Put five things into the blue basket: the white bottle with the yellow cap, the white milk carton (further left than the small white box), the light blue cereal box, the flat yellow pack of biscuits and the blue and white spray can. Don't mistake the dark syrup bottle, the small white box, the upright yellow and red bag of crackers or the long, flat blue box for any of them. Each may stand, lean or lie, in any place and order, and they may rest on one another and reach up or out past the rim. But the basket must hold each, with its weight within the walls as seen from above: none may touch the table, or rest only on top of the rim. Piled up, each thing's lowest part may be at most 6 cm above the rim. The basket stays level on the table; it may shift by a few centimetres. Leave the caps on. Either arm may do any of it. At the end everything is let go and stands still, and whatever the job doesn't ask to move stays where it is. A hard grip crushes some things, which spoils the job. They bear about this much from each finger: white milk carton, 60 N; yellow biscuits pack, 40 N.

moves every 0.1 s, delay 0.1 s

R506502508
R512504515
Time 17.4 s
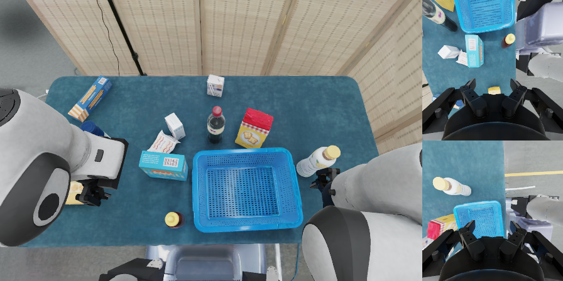C569 R567639263502600498491498400085e555552148 L443637279501600500491500400085e432551162

R521507526
R529510535
R531511536
R533513538498499500500
R534514540
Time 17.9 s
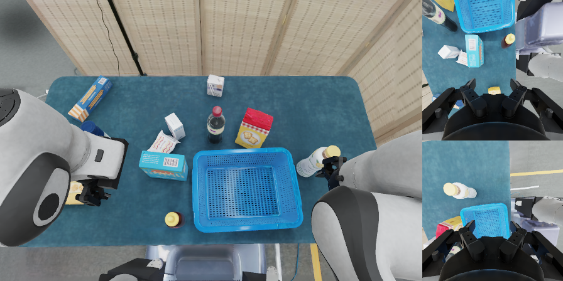C569 R573640271501600500490500401085e556549155 L443637279501600500491500400085e432551162

R533513540
R535513541
R535514542499498499500
R535514541
R534514540
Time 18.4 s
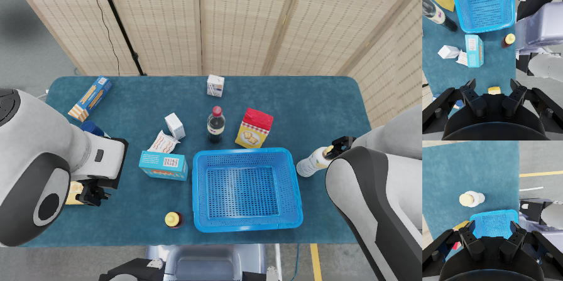C569 R583643285500600501490501401085e559544172 L443637279501600500491500400085e432551162

R531513537
R528511533
R524510528
R519509522
R516508518499498500500
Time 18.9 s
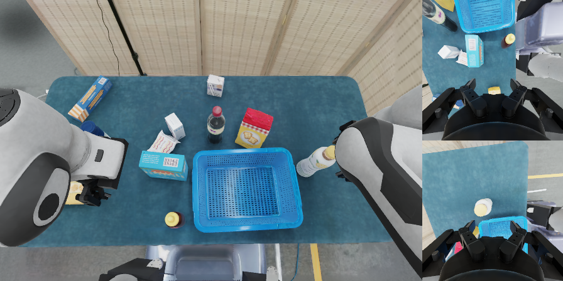C569 R591646295500600501490501401085e562544185 L443637279501600500491500400085e432551162

R514507515
R513506514
R512506513
R511506512
R510507512
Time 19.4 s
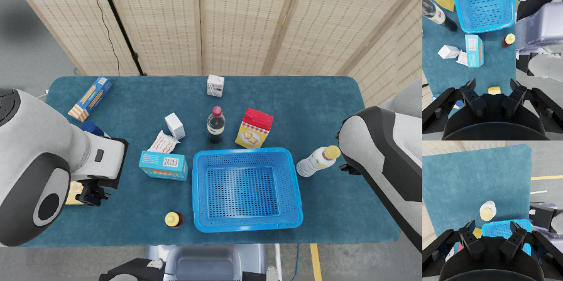C569 R595647300501600500491500400085e563544191 L443637279501600500491500400085e432551162

R510507512
R508507509
R506506507
R504505505
R504504504
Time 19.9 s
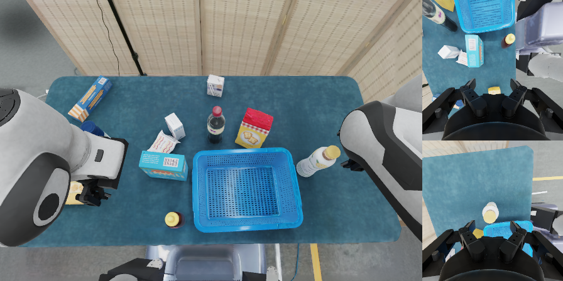C569 R597647302501600500491500400085e564544194 L443637279501600500491500400085e432551162

R503504504
R503504503
R501504503
R500502502
hold
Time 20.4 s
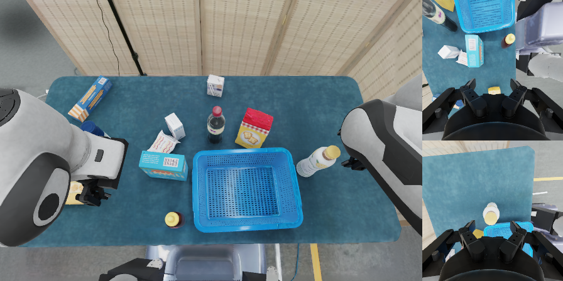C569 R598648303501600500492500400085e564545195 L443637279501600500491500400085e432551162

hold
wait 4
R498507500
R498515501
R497525502
R496534501
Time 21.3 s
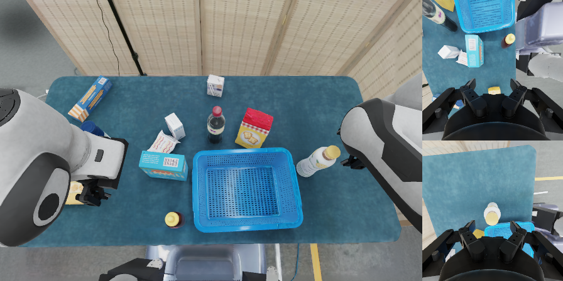C569 R598650304500600500492500400085e565545197 L443637279501600500491500400085e432551162

R496536500
R496535499
R497527498
R497520498
R497512498501500500460
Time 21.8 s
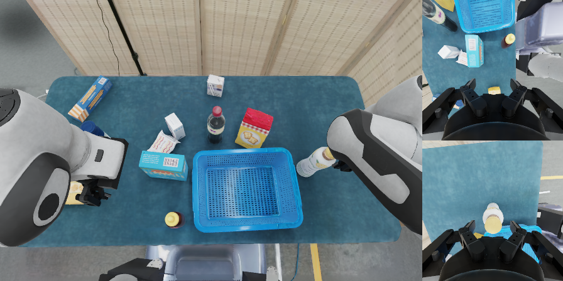C569 R598661305500600499491500400085e566546202 L443637279501600500491500400085e432551162

R497506498501500500460
R497504497501500500460
R497503497500500500460
R497503496500500500460
R497503496500500500460
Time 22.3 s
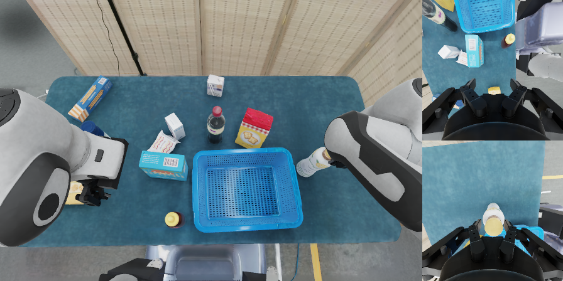C569 R598662305500600500491500400051e566546203 L443637279501600500491500400085e432551162

R497502497500500500460
R498501498500500500461
R498501498500500500464
R498500498500500500464
R498500499500500500464
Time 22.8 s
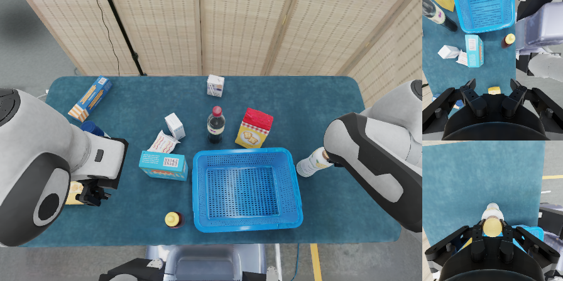C569 R598663305500600500491500400035e566546203 L443637279501600500491500400085e432551162

R498499499
R499498499
R499497499
R499497499
R499489499
R499481499
R500466499
R500452499
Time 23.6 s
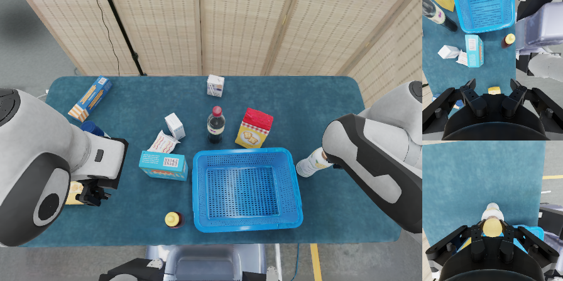C569 R597663304500600500492500400034e565546202 L443637279501600500491500400085e432551162

R502441501
R503436502
R503450503
R504466502
R504481502
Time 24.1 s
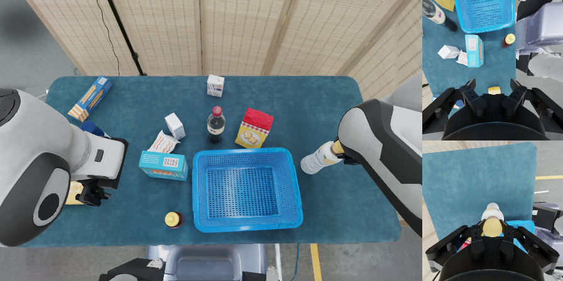C569 R596648304499600501492501400034e564545195 L443637279501600500491500400085e432551162

R504489502
R505491503
R505491503
R505491504
R505493504
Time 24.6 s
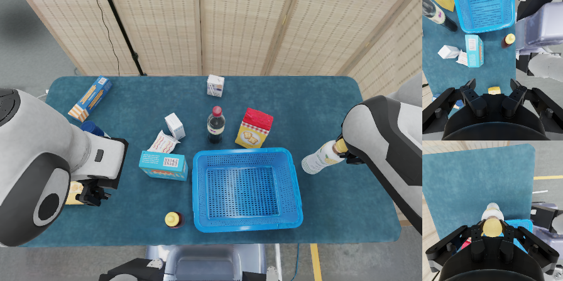C569 R596645304499600500492500400034e564544194 L443637279501600500491500400085e432551162

R505496503
R504500502
R503503501
R502504500
R501503500
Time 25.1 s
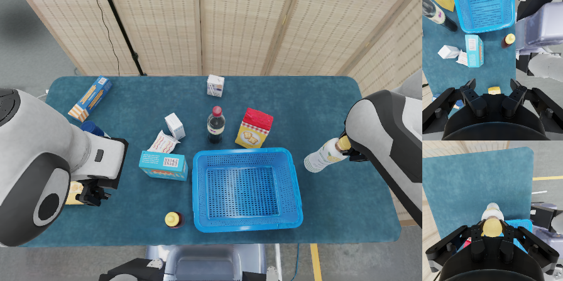C569 R597644304500600500491500400034e564544195 L443637279501600500491500400085e432551162

hold
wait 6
R498486499
R497472498
R487454489
R477441480
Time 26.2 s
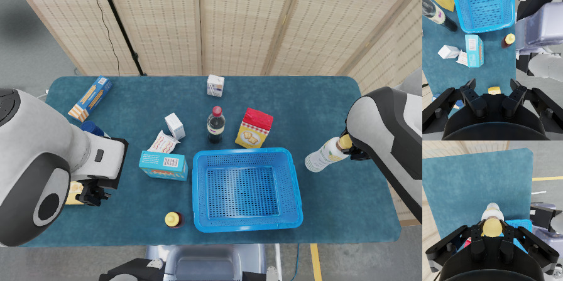C569 R597641305500600499491499400034e564544194 L443637279501600500491500400085e432551162

R467446471
R461457466
R459470464
R469485470
R469494468
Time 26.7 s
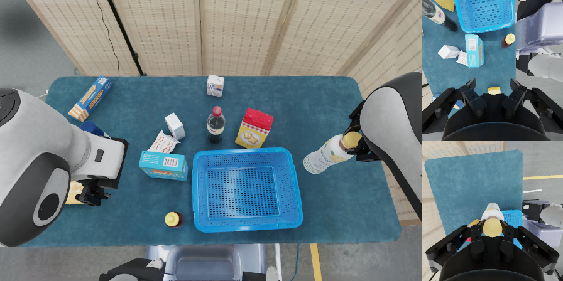C569 R586624298500600500491500400034e561544182 L443637279501600500491500400085e432551162

R468498466
R463499463
R468499468
R466500466
R464503465
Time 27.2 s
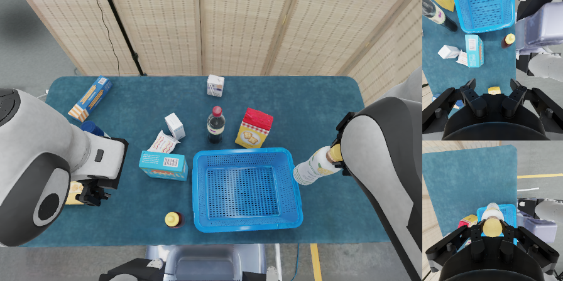C569 R576622289501600499491499400034e559544171 L443637279501600500491500400085e432551162

R460506462
R466506468
R466512468
R466518468502501503490
R468521470502501503490
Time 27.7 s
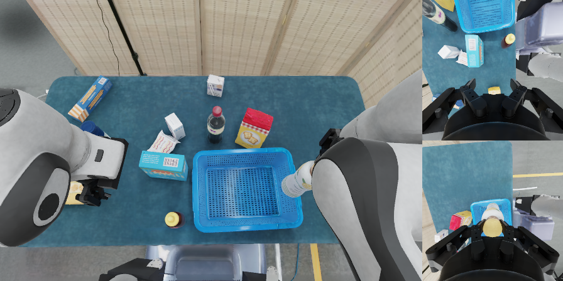C569 R566622281503600499492499400034e557546162 L443637279501600500491500400085e432551162

R471530474502501503490
R474537479503500502490
R481546485503501502490
R486551489503501502490
R490554493503501502490
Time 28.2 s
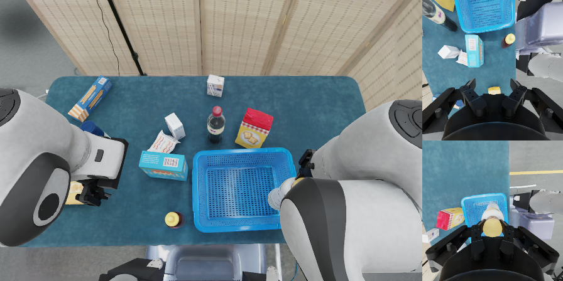C569 R557634272502600497492498400034e557548156 L443637279501600500491500400085e432551162

R493552496503501503490
R494539498503501503490
R494535499502501503490
R494530501502501502490
R494528501502501502490
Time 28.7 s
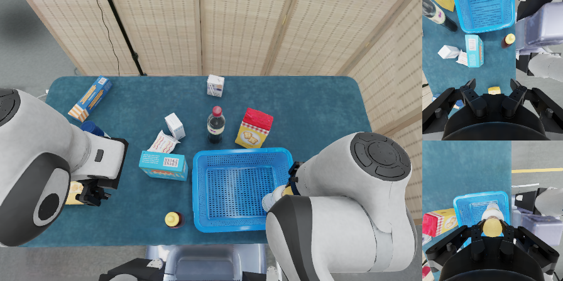C569 R556648271502600498492498400034e557548157 L443637279501600500491500400085e432551162

R494526501502501502490
R494521500502501502490
R495518500502501502490
R495516500502501502490
R495515500502501502490
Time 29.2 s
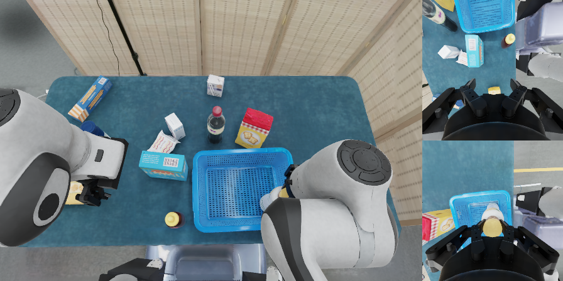C569 R556655271502600499493499400034e557547161 L443637279501600500491500400085e432551162

R495516500502501502490
R495516499502501502490
R495516499501502502490
R495513499501502502490
R495510500502502502490
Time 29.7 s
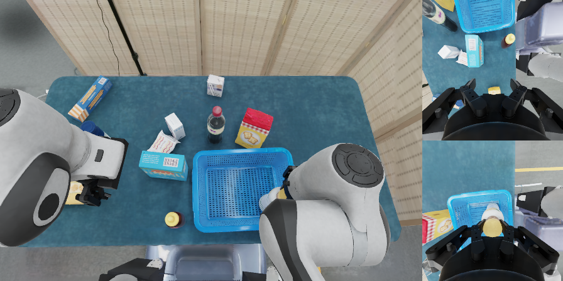C569 R556658271502600499493499400034e557546163 L443637279501600500491500400085e432551162

R495508500502501502490
R495506500502501502490
R495506499502501502490
R495506499502501502490
R496505498
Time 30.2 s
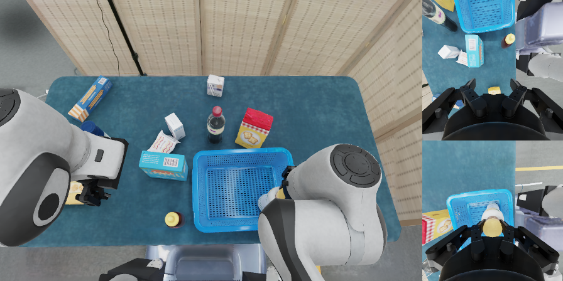C569 R556660271502600499492499400034e557546164 L443637279501600500491500400085e432551162

R499504498
hold
R502499500
R502498500
R502498500
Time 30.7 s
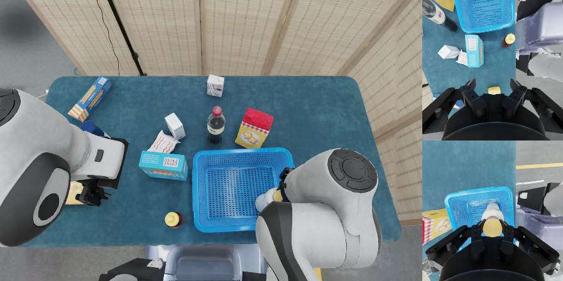C569 R554662271500600500491500400034e557546164 L443637279501600500491500400085e432551162

R501498500
R501498500
R500498500
hold
hold
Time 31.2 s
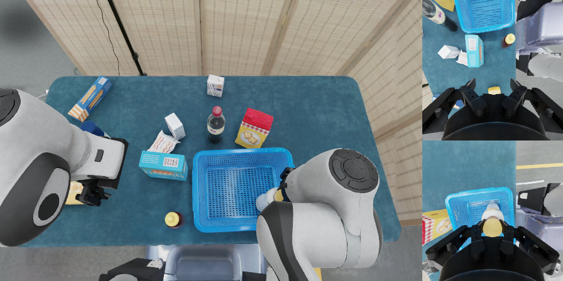C569 R555661271500600500491500400034e556546164 L443637279501600500491500400085e432551162

hold
hold
hold
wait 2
R500500499499500500540
R500500499499500500540
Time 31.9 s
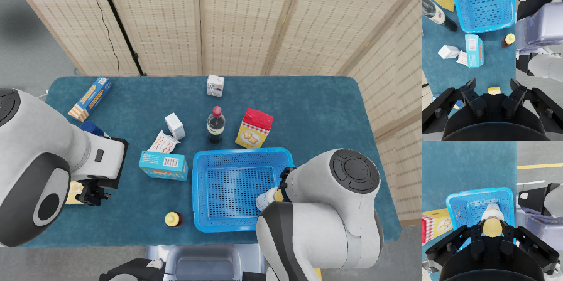C569 R555661271500600501492501400034e556546163 L443637279501600500491500400085e432551162

R500500499499500500540
R500501499499500500533
R500503498498500500525
R500504497498500500517
R500504497498500500509
